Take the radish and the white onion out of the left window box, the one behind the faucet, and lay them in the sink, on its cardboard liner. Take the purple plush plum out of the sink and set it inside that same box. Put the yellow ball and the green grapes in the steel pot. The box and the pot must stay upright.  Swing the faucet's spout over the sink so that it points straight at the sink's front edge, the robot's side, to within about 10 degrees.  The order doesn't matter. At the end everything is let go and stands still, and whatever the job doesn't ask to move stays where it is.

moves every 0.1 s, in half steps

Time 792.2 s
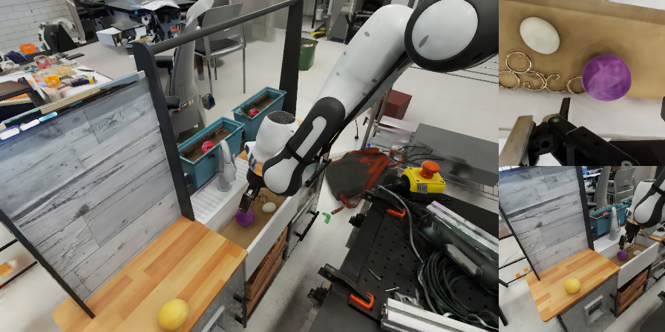C540 R503678401478597505458495409088e581533356

R487552506
R483570504
R481576505
R480568507
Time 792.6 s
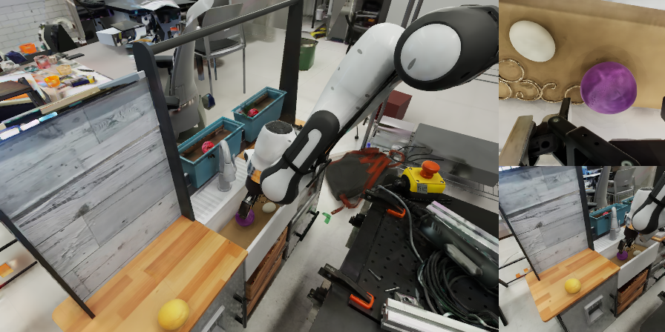C540 R502686400478597505458495409088e580540356

R481556510
R483542511
R485532511
R487526510
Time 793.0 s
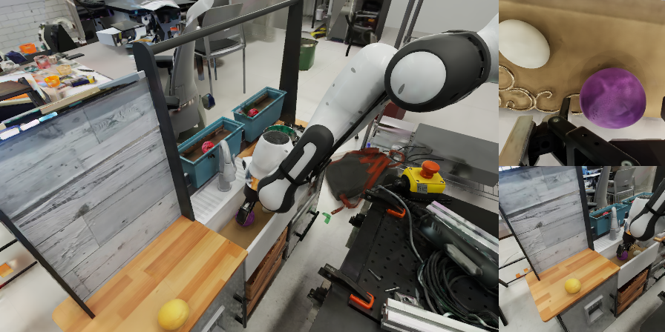C540 R501692401477597505458495409088e579547355

R490524509
R492522505
R492522503
R494520504
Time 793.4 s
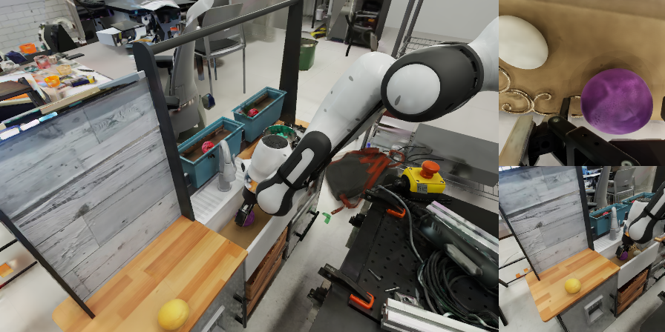C540 R499696401477597506458495409088e579551355

R497514503
R499510504
R499504502
hold
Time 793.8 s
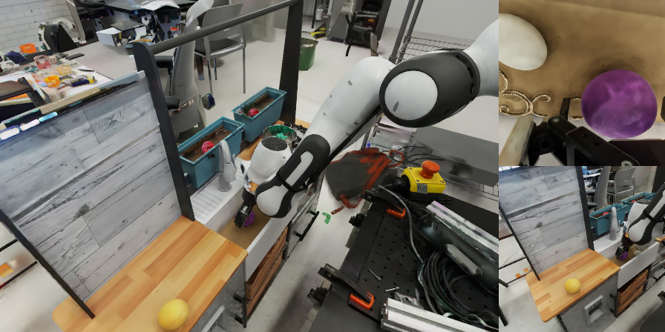C540 R499697402476597506458496409088e579553354

hold
R503502499498498495500
hold
hold
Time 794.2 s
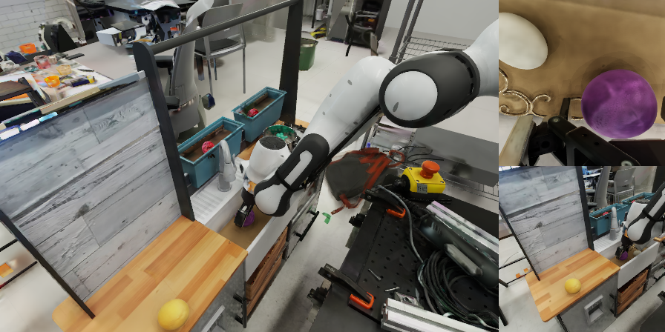C540 R499697402478597505459496409088e578553354

hold
hold
hold
hold
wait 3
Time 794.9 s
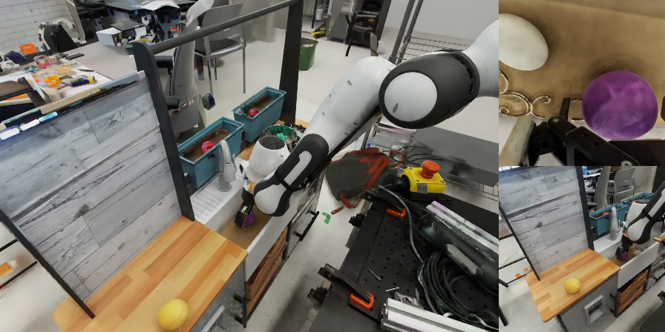C540 R499697402478597505459496409088e578553354

R498498499500500500460
R500498500500500500460
R500498500500500500460
R500498500500500500460
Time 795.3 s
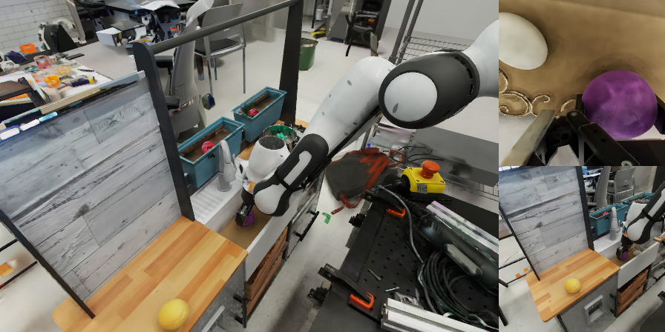C540 R499697402478597505459496409061e578553354

R500498500500500500460
R503500499498500499460
R503500499498500499460
R504480500497500501460
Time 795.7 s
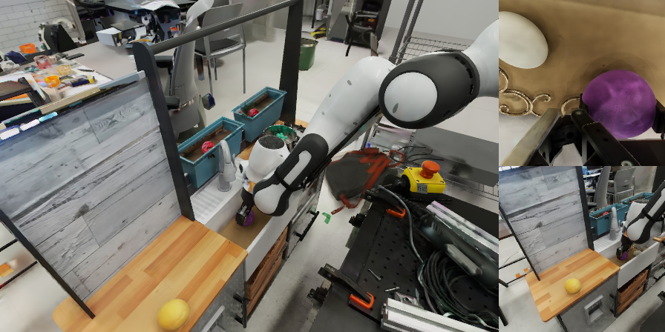C540 R499697402478597505459496409057e578553354

R509460499
R518424505
R529390507495500502490
R542358514494504504490
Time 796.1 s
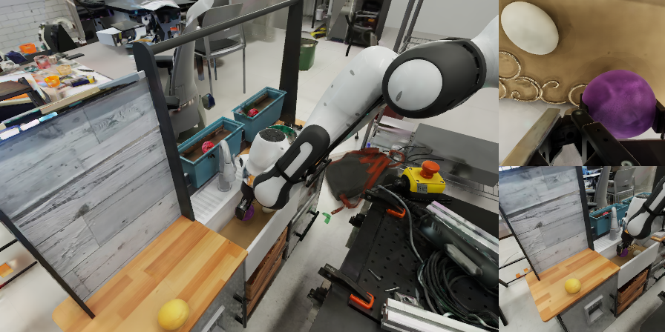C540 R499690405477597506458496409057e579547355

R552340516494508504490
R554330517495514507490
R553330514495518507490
R540332513495522507490
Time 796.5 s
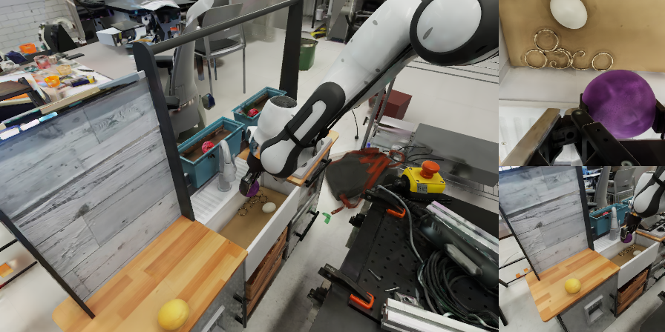C540 R502671412475597507454495412057e584531358

R531336514496526509490
R519340518496530509490
R512344520495530509490
R501348526495532507490
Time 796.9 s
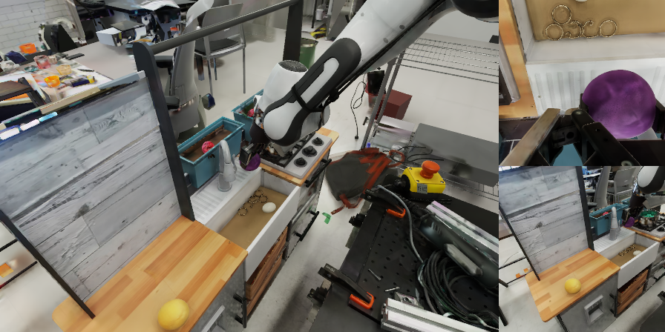C540 R503646421471595512442492419057e590514356

R492350531495532507490
R483358538497532507490
R475364548497532507490
R462384558497532507490
